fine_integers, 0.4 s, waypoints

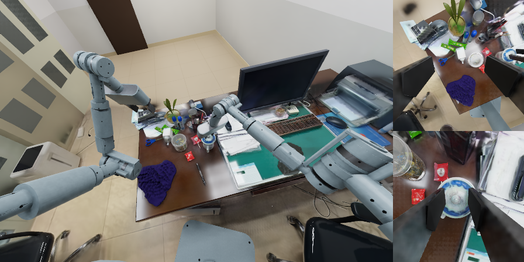R 700 113 120, 26 21 -94, 64 -77 0, 38. L 662 418 337, 33 0 -95, -1 -100 0, 88. Base. Head 14 54. Camera 261 12 777, 56 22 -80, 21 -97 -12
69991,11295,11985,-28089,-10168,-4903,3757,66167,41768,33669,30968,-104,5197,8774,0,0,0,2468,9472

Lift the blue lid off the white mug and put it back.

69948,11491,11785,-28089,-10168,-4903,3692,66105,41824,33608,30965,-97,5164,8773,0,-1,3,2465,9453
